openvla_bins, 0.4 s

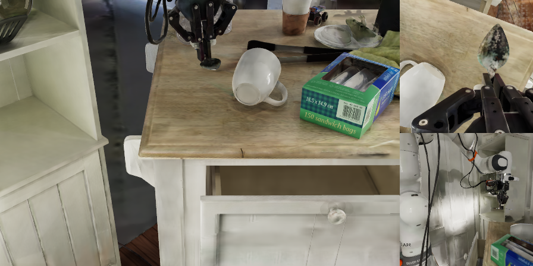R 8 -145 825, 9 86 51, -94 23 -24, 9. Camera 485, 0 -83 -55

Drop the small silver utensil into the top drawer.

161 138 115 118 104 99 0
